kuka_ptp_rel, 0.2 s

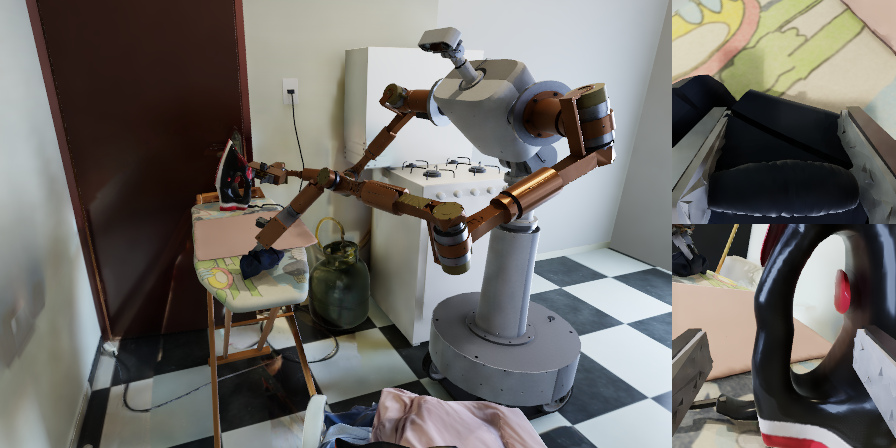R joints 159 -55 -39 -51 92 98 -104, 591 -556 105, 55 83 0, 81 -53 26, 50. L joints -25 69 -14 -75 -41 57 -43, 690 44 62, 55 -39 -73, -57 -82 1, 34. Camera 849 1082 507, -32 -88 -34, -94 35 0

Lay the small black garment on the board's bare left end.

R: GRIP(48.5)
L: PTP_REL {A1 0.64, A2 -2.31, A3 0.71, A4 -1.62, A5 0.03, A6 -0.68, A7 -0.60}
L: GRIP(0.0)
